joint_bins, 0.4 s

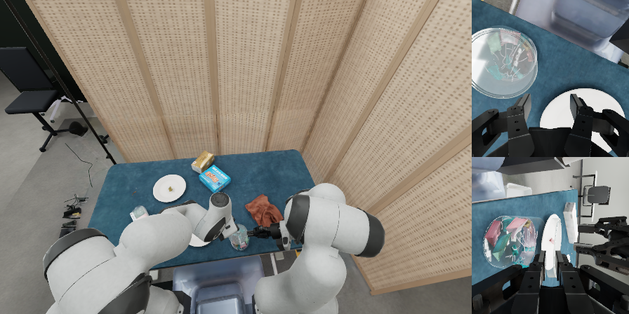R joints -7 9 -13 -160 69 107 55, 289 -151 113, 4 93 -38, 2 38 93, 12. L joints -15 -9 -28 -157 -8 149 69, 296 -7 134, 1 0 -100, -51 86 0, 50. Camera -57 -39 1108, 65 -4 -76, -2 -100 3

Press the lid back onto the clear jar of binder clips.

127 137 128 130 130 129 120 0 128 128 128 128 128 128 128 150
